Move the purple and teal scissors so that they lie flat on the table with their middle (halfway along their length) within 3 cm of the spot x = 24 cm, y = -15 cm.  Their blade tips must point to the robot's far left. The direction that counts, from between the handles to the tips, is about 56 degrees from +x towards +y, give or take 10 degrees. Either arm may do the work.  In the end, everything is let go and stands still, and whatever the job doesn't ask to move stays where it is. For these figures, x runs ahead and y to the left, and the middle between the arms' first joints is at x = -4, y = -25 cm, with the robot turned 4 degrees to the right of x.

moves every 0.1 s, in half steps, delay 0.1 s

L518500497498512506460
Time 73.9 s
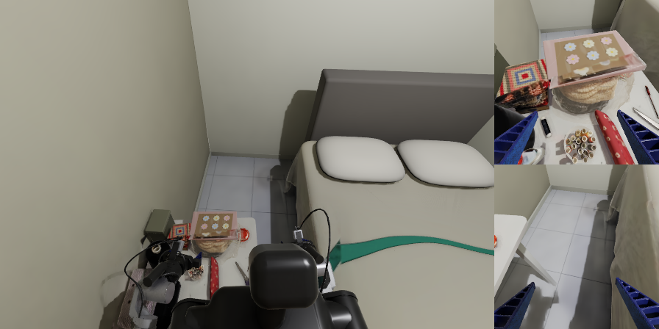C547 R561795388481560578598503522104e581758270 L436764359521558579597496477103e419737243

L534500496499524514460
L560502492500542524470
L577504487498556528489
L587506482496562532500
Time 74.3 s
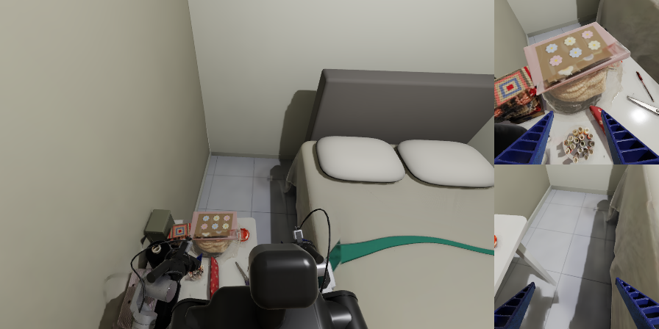C547 R561795388481560578598503522104e581758270 L447765357533563570586510451061e413734248

L587508482496564536500
L591510480496566536500
L589512480496566534500
L589516478496566534500
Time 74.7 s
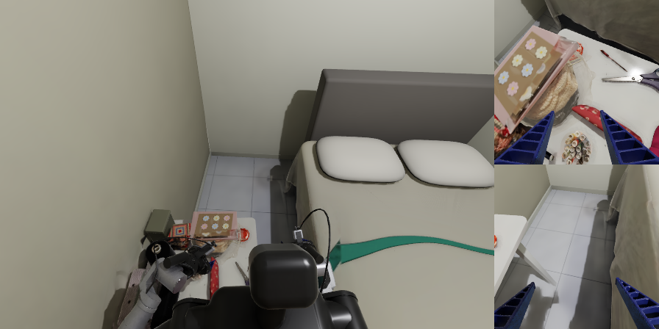C547 R561795388481560578598503522104e581758270 L467768352544577547544527414060e403728269

L585520476498566536500
L581526477498568536500
L579530477496568536500
L575534479496566534500
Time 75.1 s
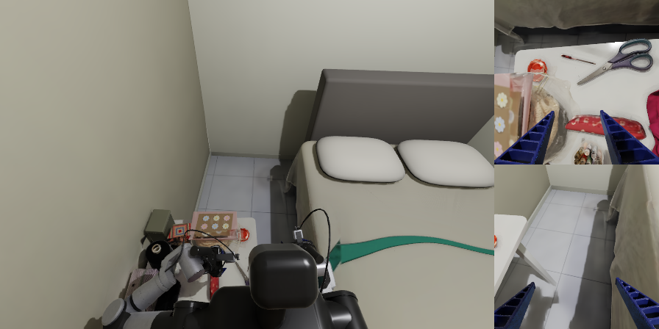C547 R561795388481560578598503522104e581758270 L481773347540588527498530405060e405727291

L573538479498566534500
L569548477496564536500
L565554476496564536500
L557566478496566536500e589484594
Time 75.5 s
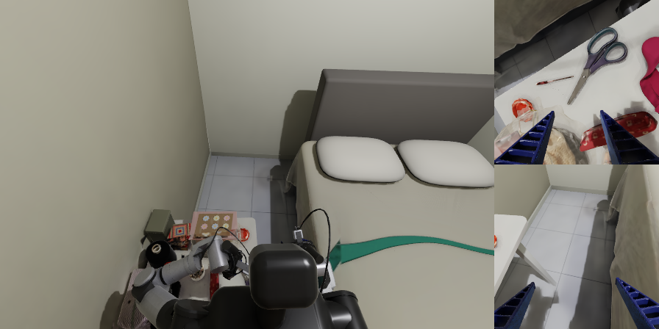C547 R561795388481560578598503522104e581758270 L497784342523597507442519421060e423729315

L551576479496566536500e592476586
L533578484498556532500
L525578486498546528500
L512560493499528518500
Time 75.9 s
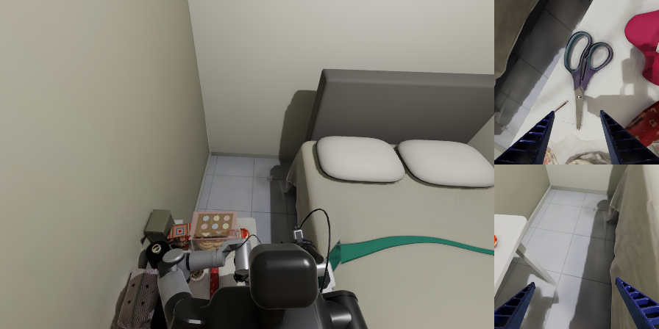C547 R561795388481560578598503522104e581758270 L504799338503600500414503449060e437727327

L506540498499514510500e528478524
L500520500500504504500e509472521
L496504504
L496500502
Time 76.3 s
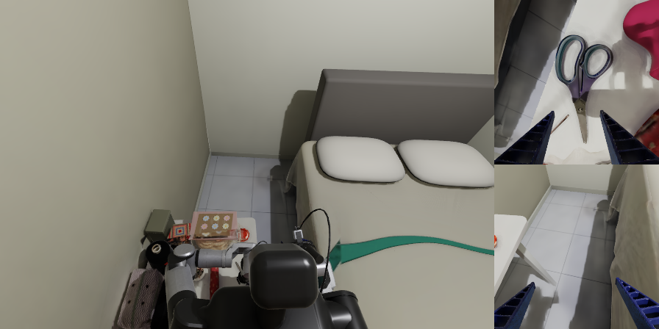C547 R561795388481560578598503522104e581758270 L504803338500600500412500452060e442726329

hold
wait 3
L498522502
L494544506
L492554503e506496504
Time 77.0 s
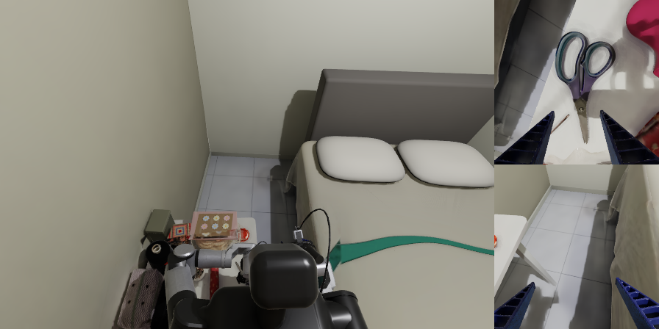C547 R561795388481560578598503522104e581758270 L504809339501600500412501452060e442726329

L496552500e511490509
L494540504
L496530500
L500520498e511484513
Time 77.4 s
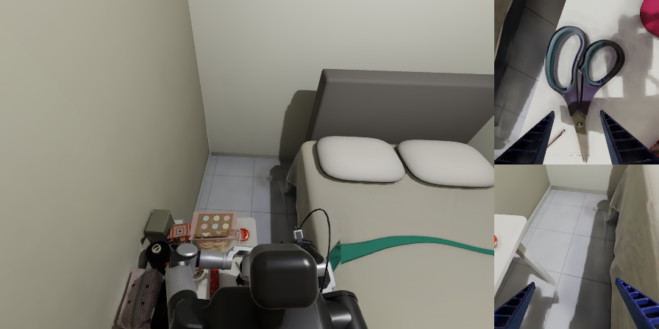C547 R561795388481560578598503522104e581758270 L504816339501600500412501452060e443725330

L500514498e513474519
L496504504
L496502502
hold
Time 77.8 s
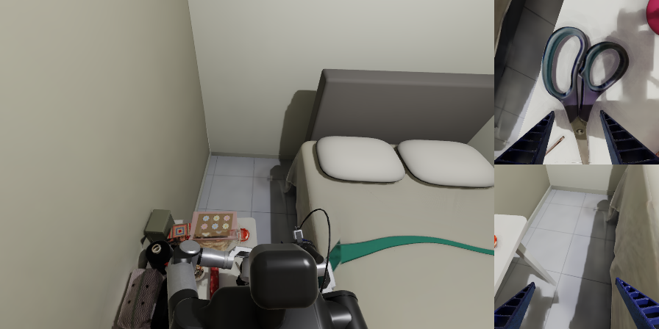C547 R561795388481560578598503522104e581758270 L504817339500600500412501452060e444723332

hold
hold
L500500500500502500460
L500500500500502500460
L500500500500500500460
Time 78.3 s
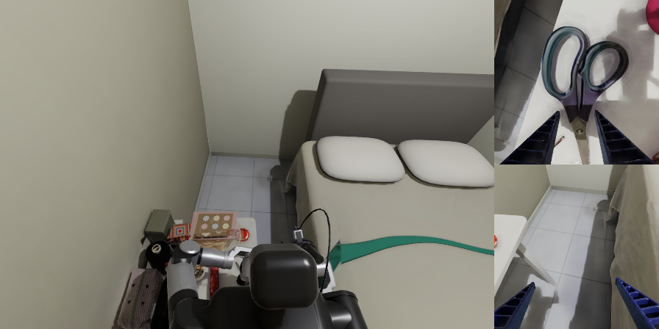C547 R561795388481560578598503522104e581758270 L504817339500600500412501453034e444723332

L500500500500500500467
L500500500500500500467
L500500500500500500467
L494490498
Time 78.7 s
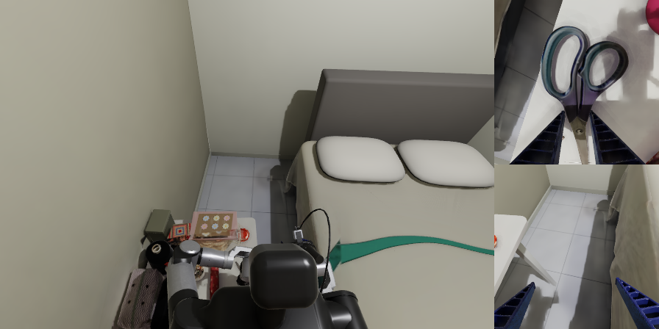C547 R561795388481560578598503522104e581758270 L503817339500600500412500453033e443722332

L488478499
L486462499e487456517
L488450499e487444521
L492468503
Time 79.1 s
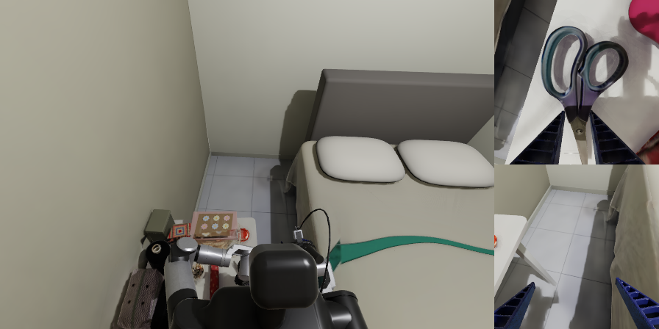C547 R561795388481560578598503522104e581758270 L500810339500600500412500452033e441718333

L500490498
hold
hold
hold
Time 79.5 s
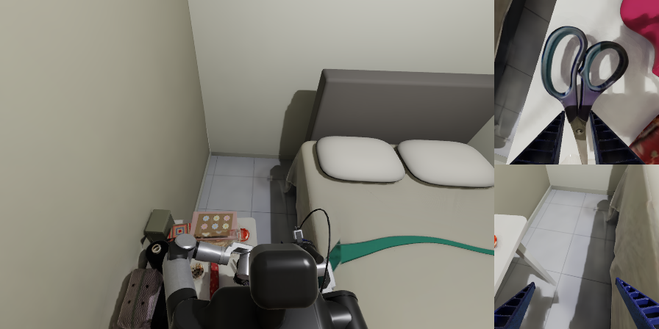C547 R561795388481560578598503522104e581758270 L500809339500600500412501452033e440715334

hold
L498500498500492500490
L494500498500482500490
L490502499498470500490
L488504501500462500490e494502496
L486512501500460500490e494508494
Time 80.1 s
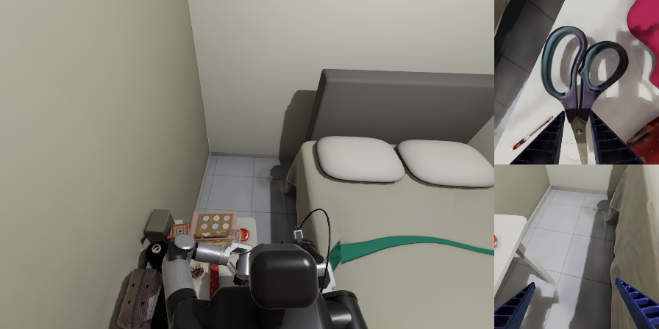C547 R561795388481560578598503522104e581758270 L498810338500600500426500433033e439717333

L484518499500462500490
L486522499500470500490
L488524501500478500490
L488522501500486500490
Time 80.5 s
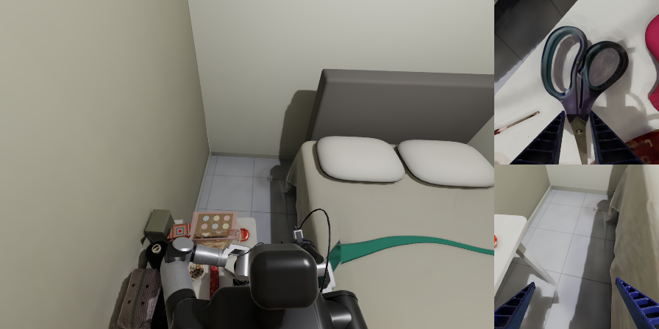C547 R561795388481560578598503522104e581758270 L496814338500600500440500420033e438719332

L490520499500494500490
L488514499
L486510499
L488506499
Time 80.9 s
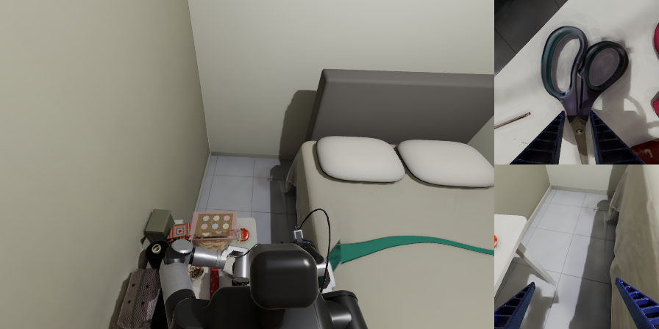C547 R561795388481560578598503522104e581758270 L493817338500600501442500419033e436720331

L490502499
L492502499
L494502498
L498502498
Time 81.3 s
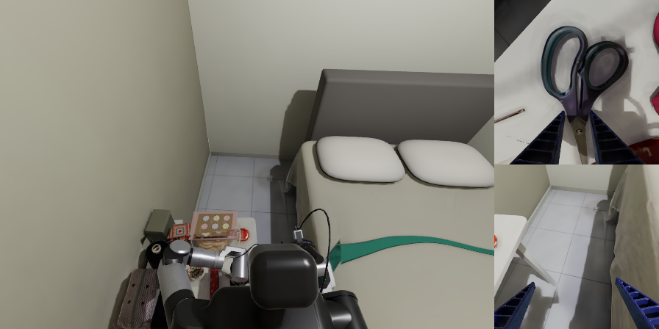C547 R561795388481560578598503522104e581758270 L492817338500600500442500419033e435720330

hold
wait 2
L500500500500500500521
L498500500500500500521
L498498500500500500518
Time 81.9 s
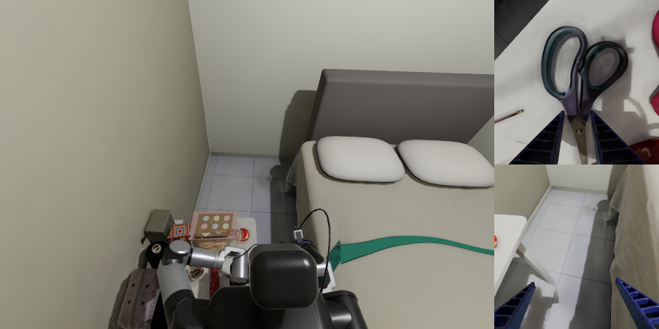C547 R561795388481560578598503522104e581758270 L492817338500600500442500419050e435720330

L500496500
L502468500
L500442500
L502416506
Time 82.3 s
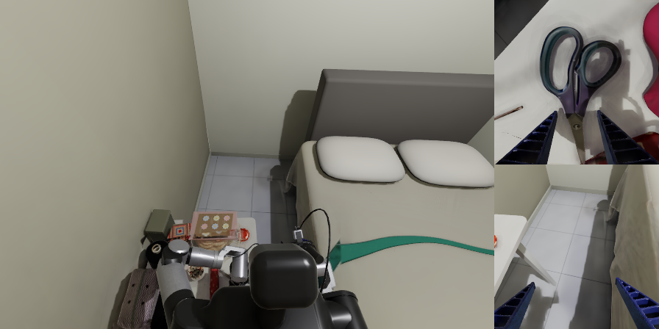C547 R561795388481560578598503522104e581758270 L491811337500600500442500419053e434717331

L502406502
L504420504
L504440504
L500470502e496494500
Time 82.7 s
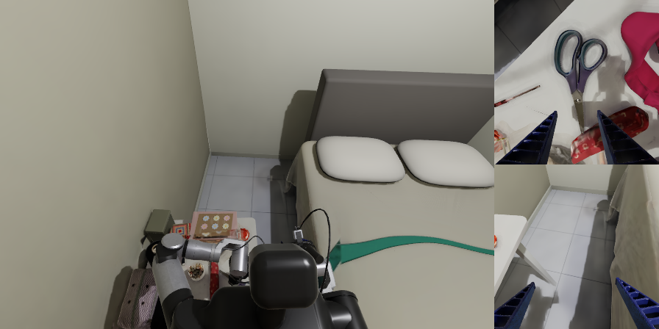C547 R561795388481560578598503522104e581758270 L491796337500600500442500419053e431710333

L502488504e498506496
hold
hold
hold
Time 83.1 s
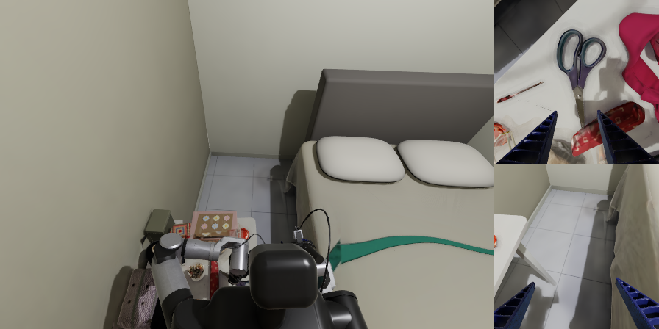C547 R561795388481560578598503522104e581758270 L492795338500600500442500419053e431709333

hold
hold
hold
hold
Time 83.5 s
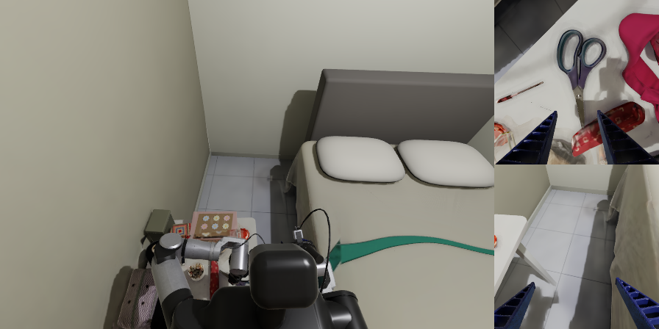C547 R561795388481560578598503522104e581758270 L492794338500600500442500419053e431709333

hold
hold
hold
hold
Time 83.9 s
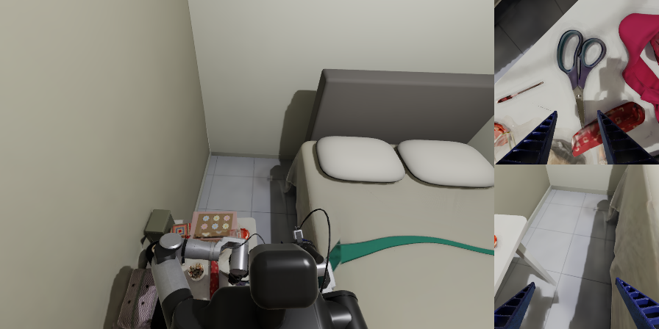C547 R561795388481560578598503522104e581758270 L492794338500600500442500419053e431709333

hold
hold
hold
hold
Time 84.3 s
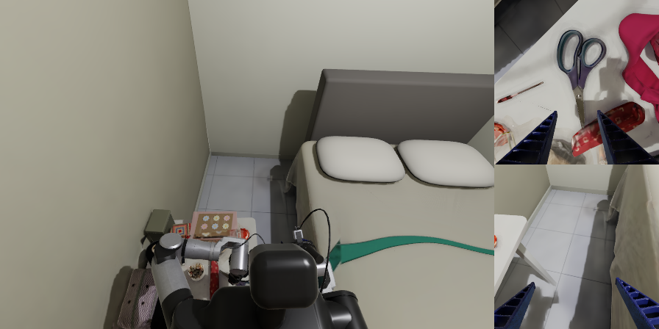C547 R561795388481560578598503522104e581758270 L492794338500600500442500419053e431709333

done
